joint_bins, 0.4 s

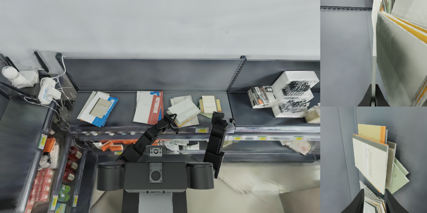R joints -17 22 -20 -113 -79 -77 40, 454 -409 87, 83 1 -56, -56 0 -83, 26. L joints 21 1 -41 102 -76 -38 -1, 443 -134 89, 69 -70 -18, -12 13 -98, 3. Camera -149 4 1238, 50 -3 -87, -1 -100 3

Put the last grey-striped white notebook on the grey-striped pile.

128 128 128 128 128 128 128 67 136 132 131 132 132 99 126 77
